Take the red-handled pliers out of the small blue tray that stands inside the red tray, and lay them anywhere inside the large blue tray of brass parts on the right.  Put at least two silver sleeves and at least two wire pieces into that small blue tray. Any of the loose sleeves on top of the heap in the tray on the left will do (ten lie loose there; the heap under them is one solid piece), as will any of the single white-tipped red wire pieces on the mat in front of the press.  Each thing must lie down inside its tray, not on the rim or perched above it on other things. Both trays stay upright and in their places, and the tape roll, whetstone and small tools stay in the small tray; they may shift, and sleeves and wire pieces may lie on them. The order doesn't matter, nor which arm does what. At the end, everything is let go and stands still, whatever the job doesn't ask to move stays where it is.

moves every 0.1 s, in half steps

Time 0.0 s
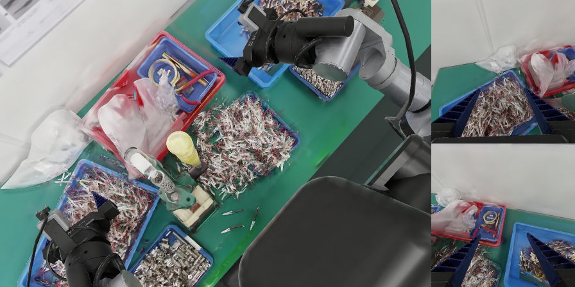C579 R505696353427557536545501589104e609669297 L417700253450561562579503561104e486693173

R494506497502494493500
R489514494502490487500
R482522492503484480489
R476530489505478476489
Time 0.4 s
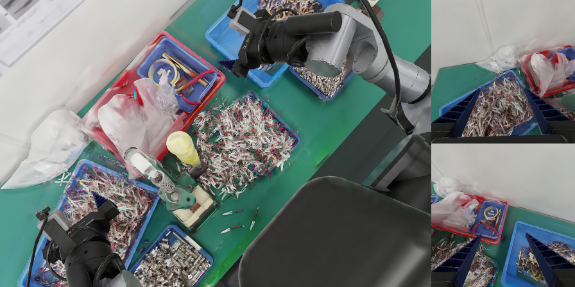C579 R502700351430565531536495593096e606666302 L417700253450561562579503561104e486693173

R472530491504476475486
R473532489501474475491
R473530492502472476487
R475532491502472476491
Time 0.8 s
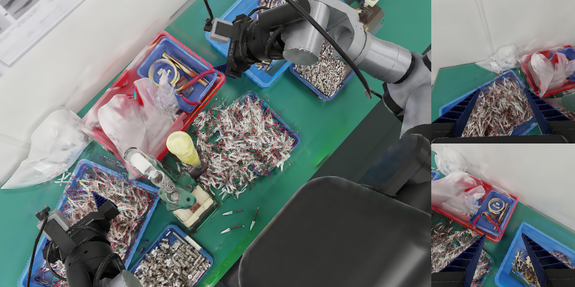C579 R497706349438576519515488598079e597662311 L417700253450561562579503561104e486693173

R475532491501472477488
R473530492501472477492
R473530492501472480488
R472530488499470482491
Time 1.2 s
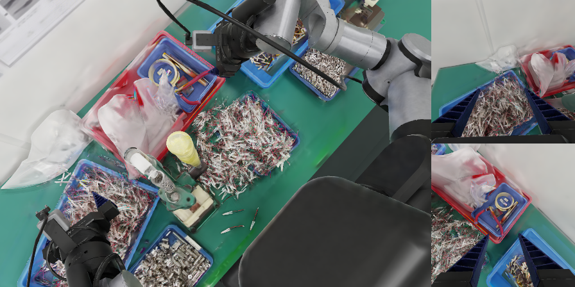C579 R491713347448585507491487599064e585659317 L417700253450561562579503561104e486693173

R475532488496470481487
R473532489496470481491
R475532491496470484488
R476528492495472486491
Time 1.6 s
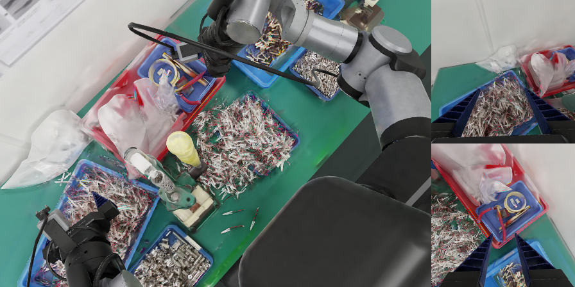C579 R486719344458591494467492594048e572658320 L417700253450561562579503561104e486693173

R485518495496482490495
R487514495496486493492
R490516495496486493492
R489514494497488494500
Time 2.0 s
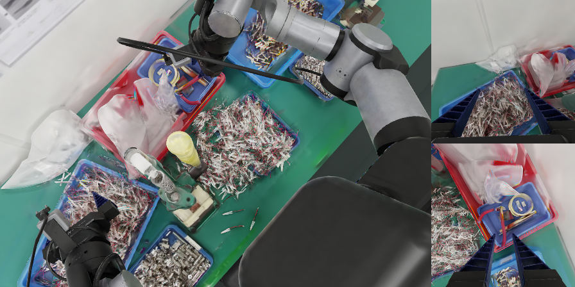C579 R483723343465593487456496590038e563656320 L417700253450561562579503561104e486693173

R490512495497488497500
R493508496497490497500
R496508498499492496500
R493508496497492497500
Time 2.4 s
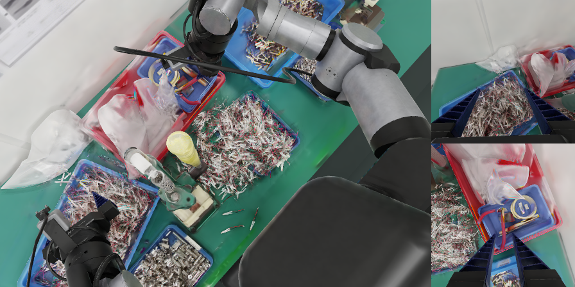C579 R482724343468593483449498586038e558655320 L417700253450561562579503561104e486693173

R493510496496492496500
R494508497497494497500e481484504
R499502499e494486505
R503502506
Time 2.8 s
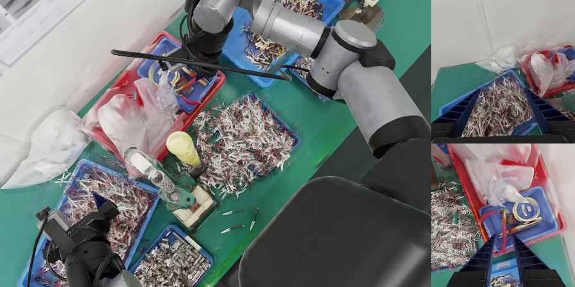C579 R481725342470593480447500584038e555653320 L417700253450561562579503561104e486693173

hold
hold
hold
R496516498501502499500
R494534497501504499500
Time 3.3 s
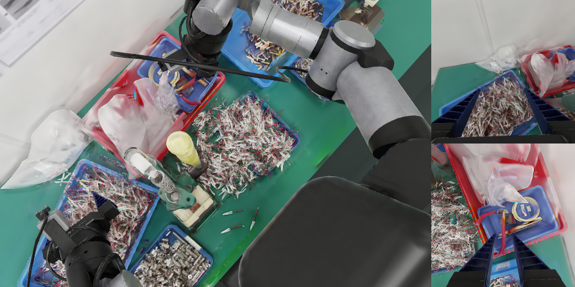C579 R480728342469593481447500585038e555654320 L417700253450561562579503561104e486693173

R493548496500506500500
R494556497500508500500
R495550494
R495542494
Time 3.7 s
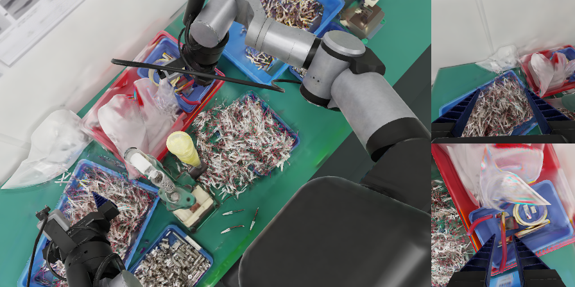C579 R478737341469593482450499587038e552657317 L417700253450561562579503561104e486693173

R497528497
R500516500
R501508501500500500462e496492504
R500502500500500500462e498490504
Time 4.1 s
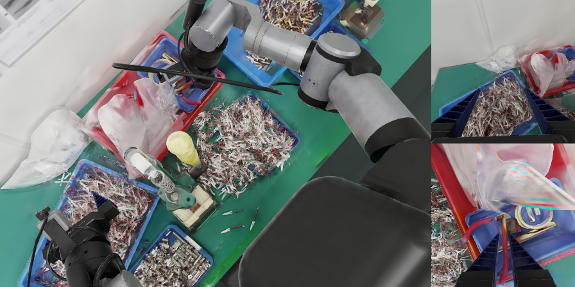C579 R478741340468593482450500587019e551658316 L417700253450561562579503561104e486693173

R503500506501502499478
R501500504500502500487
R503500503500500500486
R501500501500500500486
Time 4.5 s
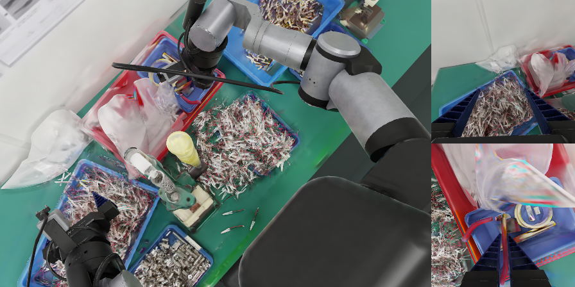C579 R478741340469593482450500587015e551657317 L417700253450561562579503561104e486693173

R504478504
R504456504
R512430510
R519414515
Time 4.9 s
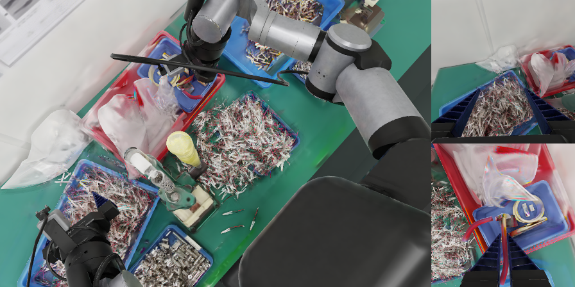C579 R481730342469593482451500587015e555654320 L417700253450561562579503561104e486693173

R522428518
R515446510
R508472503
R501490501
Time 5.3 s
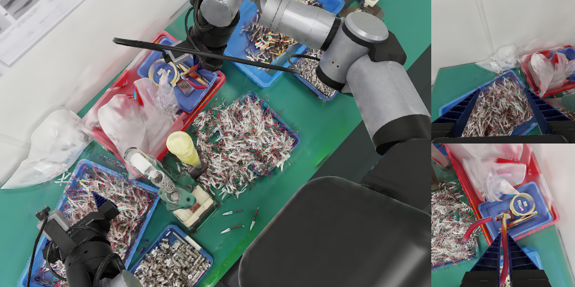C579 R484722345469593483451500587015e560650322 L417700253450561562579503561104e486693173

hold
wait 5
R511500509504508499490
R523500519507514499490
R537500534513520502490
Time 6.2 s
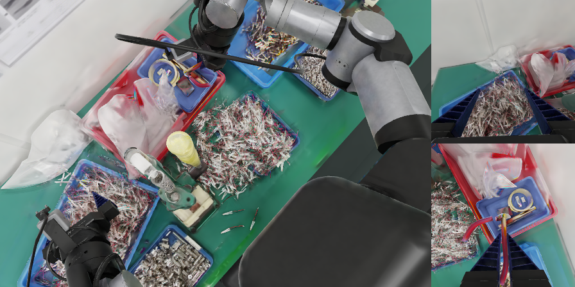C579 R487721347468594488457497590015e564650323 L417700253450561562579503561104e486693173

R545498540517526503490
R552500541517528503490
R551500540515528505490
R551502540517528506490
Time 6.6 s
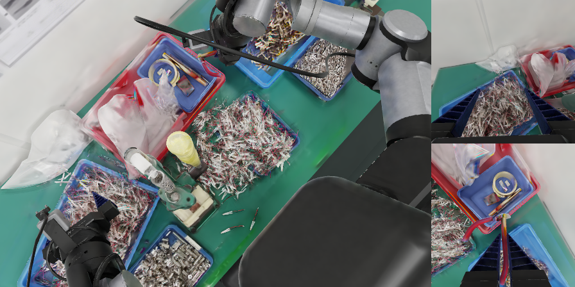C579 R498721357465593507479484596015e578650323 L417700253450561562579503561104e486693173

R551504540518528508490
R553506538517526509490
R553508538515526510490
R553512538514528512490
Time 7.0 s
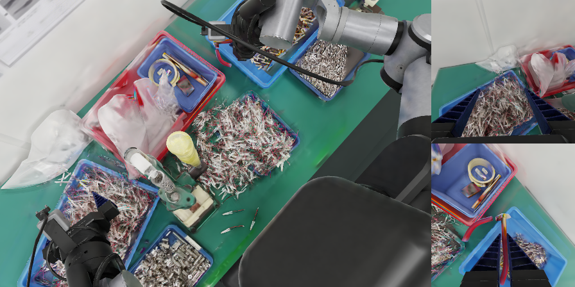C579 R508722366462589526501472596015e591650321 L417700253450561562579503561104e486693173

R551514537515528513490
R551520537517526515490
R550524533514524515490
R549534531514524515490
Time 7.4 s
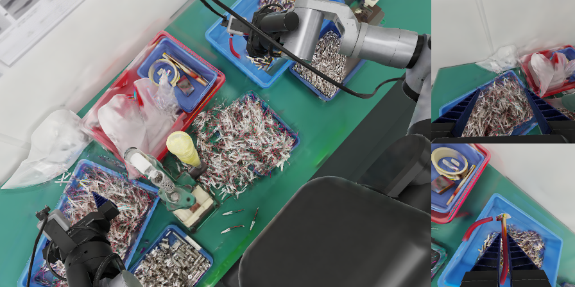C579 R519726374459580544523462590015e601653315 L417700253450561562579503561104e486693173

R543538531512522516490
R535548522507516513490
R526546522505512509490
R518536513505510506490
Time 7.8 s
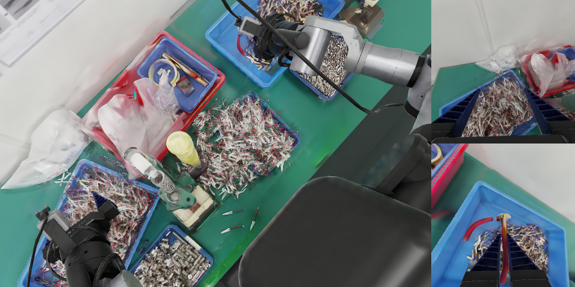C579 R525735379459574553536460584015e604660309 L417700253450561562579503561104e486693173

R511530509503506503490
R504528507
R504524507
R501520504
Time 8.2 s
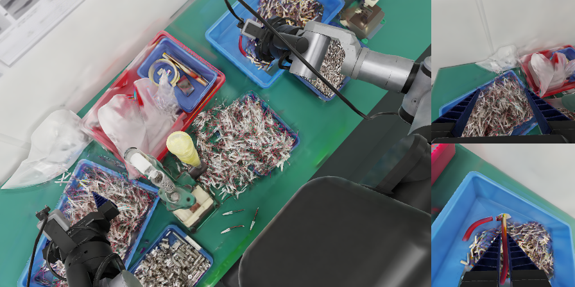C579 R526740381459573555538460583015e603663307 L417700253450561562579503561104e486693173

R500514503501500501490
R499510501
R499512499
R500514497
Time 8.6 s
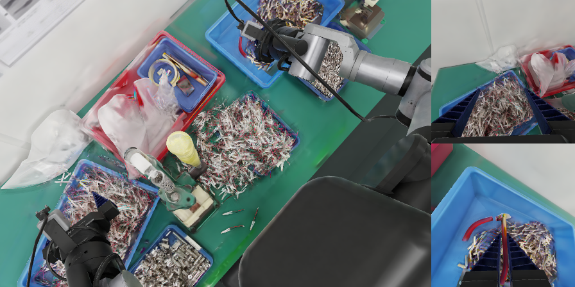C579 R526743381459573555539460583015e602665306 L417700253450561562579503561104e486693173

R499514499
R500512500
R499506499500498500514
R497502500500498500510
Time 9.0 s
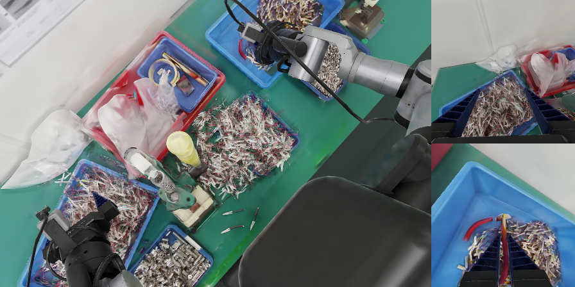C579 R526745381458573555539460583020e602666306 L417700253450561562579503561104e486693173

R499500501501500501508
hold
R500502497
hold
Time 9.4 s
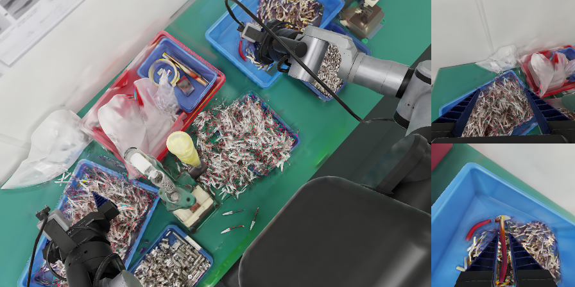C579 R526745381458572555539459583024e602665306 L417700253450561562579503561104e486693173

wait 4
R506478489
R512456481
R512438464497490491500
R510432444492480486500
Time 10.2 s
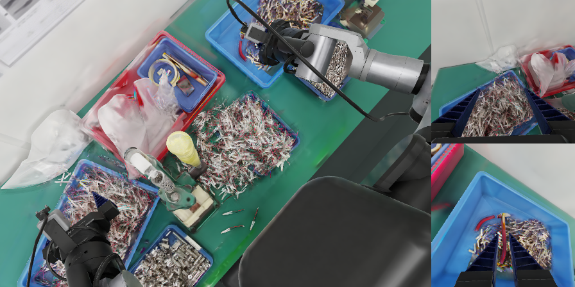C579 R528735374458575551534460585024e608659307 L417700253450561562579503561104e486693173

R503442439491474484500
R499458441489474483500
R496474438488474484500
R492480436489472486500
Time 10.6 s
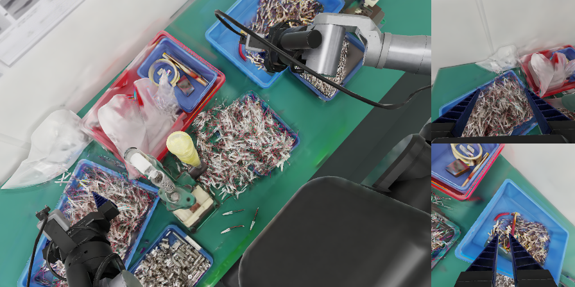C579 R528728361459584536512466593024e611646312 L417700253450561562579503561104e486693173

R492490433489472486500
R489494433489472488500
R488500432489472488500
R489502433490472490500
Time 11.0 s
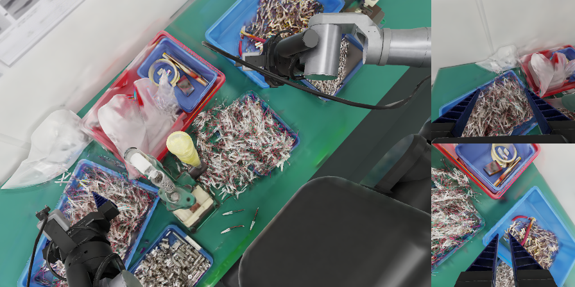C579 R525727347460589521490473596024e610641315 L417700253450561562579503561104e486693173

R488502432489470491500
R491504432488470493500
R489504433489472494500
R489504433489472494500
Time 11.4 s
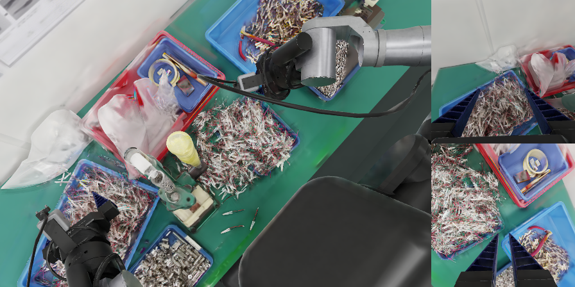C579 R523728332462592504468483593024e608641316 L417700253450561562579503561104e486693173

R488504432489472497500
R488504432487472498500
R489504430487470498500
R487504433487472498500
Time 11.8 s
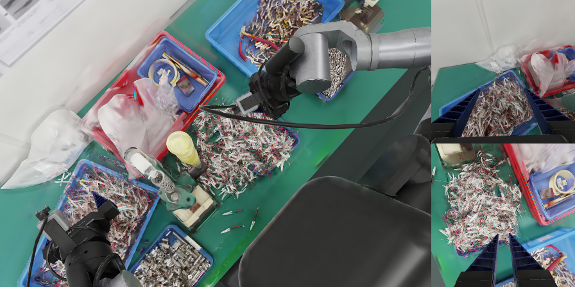C579 R520729317464593488449492585024e606643317 L417700253450561562579503561104e486693173

R488504432487472501500
R491504432489472502500
R495508431489474502500
R495508431489476502500
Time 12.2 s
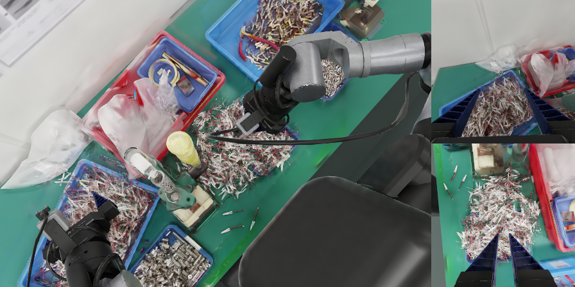C579 R518730303466590473433497574024e603647317 L417700253450561562579503561104e486693173

R498510431490478501500
R499510429491480503500
R504512431491480503500
R506514431491482503500
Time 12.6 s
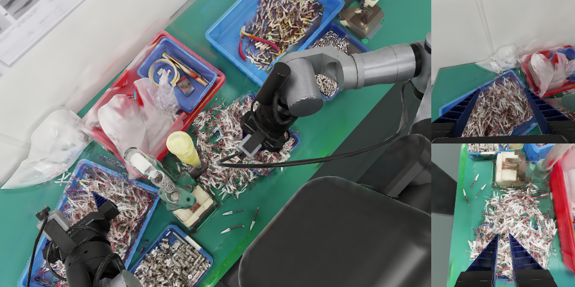C579 R518732289469587462423500564024e602651316 L417700253450561562579503561104e486693173

R509516431494484503500
R511518430494486503500
R512518431494488503500
R513518433496488501500
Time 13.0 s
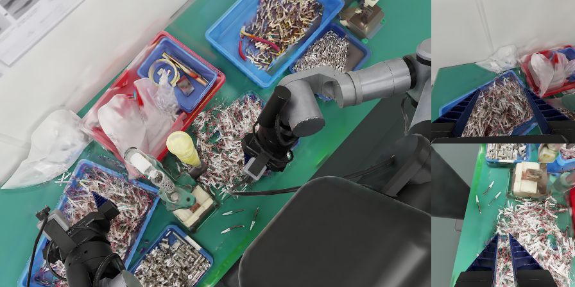C579 R520736275471585457417501556024e602656313 L417700253450561562579503561104e486693173

R515518431496488501500
R515518431496488501500
R516518433496490501500
R515518434496490501500
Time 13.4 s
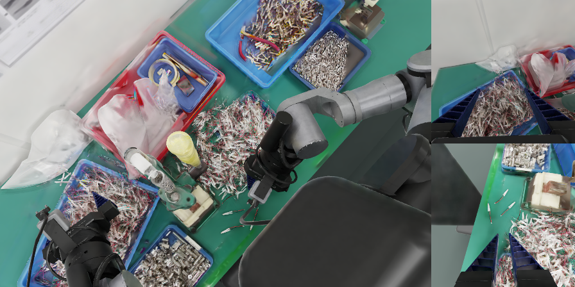C579 R523739261473584453413500549024e602662309 L417700253450561562579503561104e486693173

R513510458497494500500
R510508466497494500500e494506500
R508512465499494501500e493508498
R508510465499494501500
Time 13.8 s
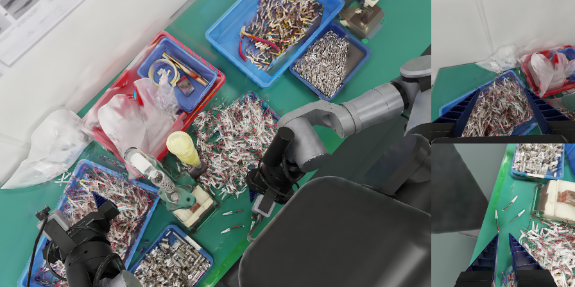C579 R524742253475583450411500546024e601664308 L417700253450561562579503561104e486693173

R508506471
R506506478500496500500
R506506480
R506506483499496499500
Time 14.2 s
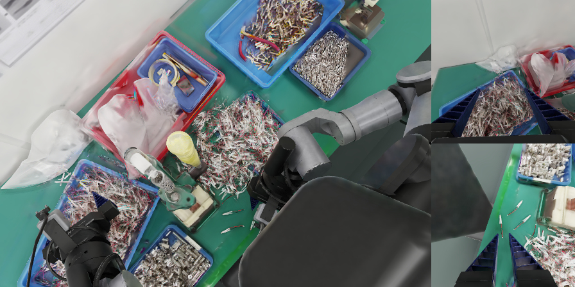C579 R525743249475583449410500544024e601666306 L417700253450561562579503561104e486693173

R506504486
R505504490
R503504489500498500500e494498505
R506504486e494496505
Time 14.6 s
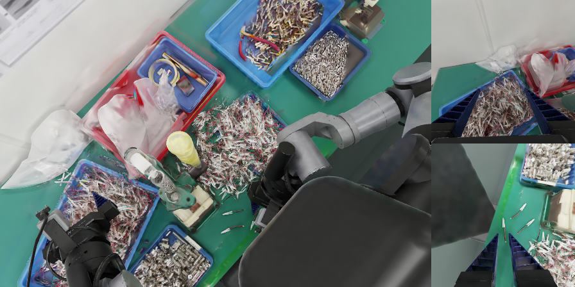C579 R526743246476582448410501543024e600667306 L417700253450561562579503561104e486693173

R504504493
R503502497
hold
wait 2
R497504497499498501500
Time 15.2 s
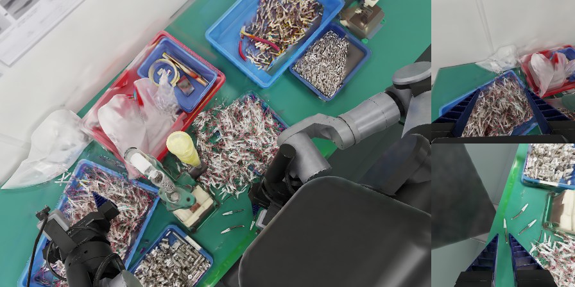C579 R526744245476582448409500542024e600667306 L417700253450561562579503561104e486693173

R496508496
R494512497
R494512497
R494512497
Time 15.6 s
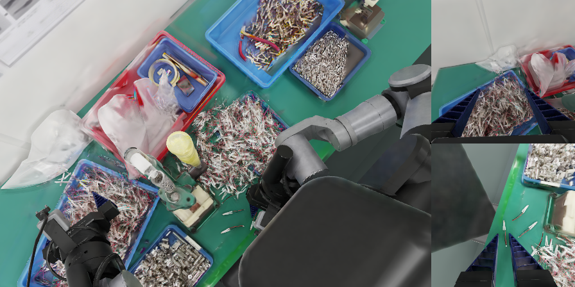C579 R525746244476582448409500542024e599669305 L417700253450561562579503561104e486693173

R496510496
R497506497
R499508499
R497512500e490498507
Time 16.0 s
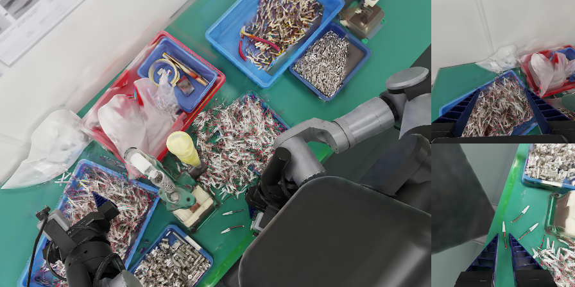C579 R524747243476582447409500542024e598670304 L417700253450561562579503561104e486693173

R499514499e490498507
R500510503
R501508501
R500508500
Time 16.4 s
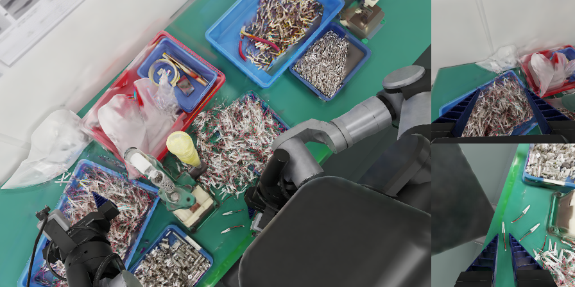C579 R524749243476582448409500542024e597670305 L417700253450561562579503561104e486693173

R501510501
R501510501
R500510500
R501510499
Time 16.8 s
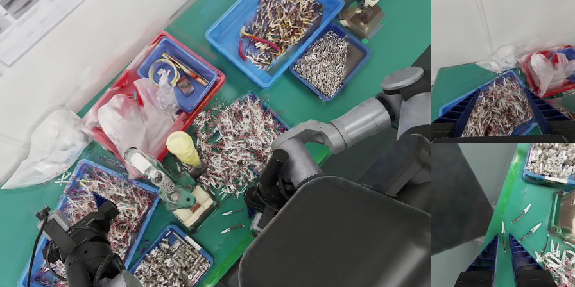C579 R524751243476582448409500542024e597670305 L417700253450561562579503561104e486693173

R503510500e493496510
R501510501e491494511
R501510504
R500500500
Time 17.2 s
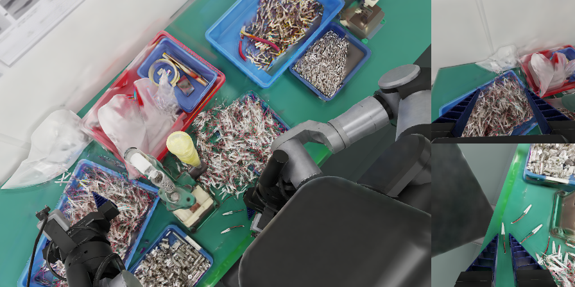C579 R524752243476581447409500542024e595670306 L417700253450561562579503561104e486693173

R500500500500500500500
hold
hold
R503502503500500500476
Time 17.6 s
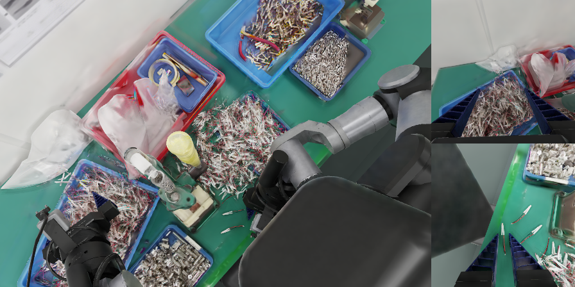C579 R523752243475581447409500542018e595670306 L417700253450561562579503561104e486693173

R503502503500500500476
R501502501500500500490
hold
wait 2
R503486503
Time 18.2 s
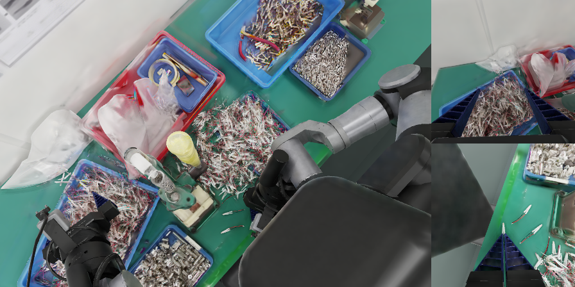C579 R524751243476581447409500542005e596669306 L417700253450561562579503561104e486693173

R503472506
R500466506
R500466506
R500480503
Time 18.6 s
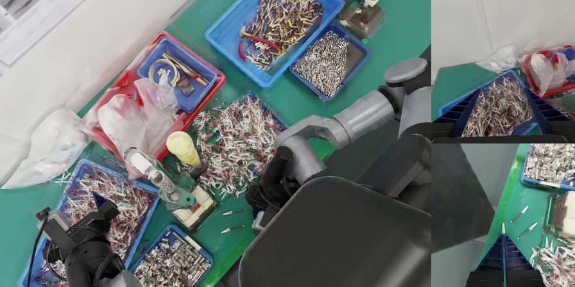C579 R524746244476581447409500542005e597667308 L417700253450561562579503561104e486693173

R497492500
hold
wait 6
R496492523501504499496
R493486545503506497496
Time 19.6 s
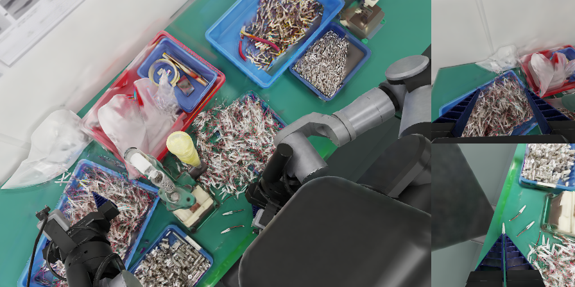C579 R524744247475581448410501543005e597665309 L417700253450561562579503561104e486693173

R489484565506508497496
R488482569506510497496
R488480572504510499496
R488480572504510499496
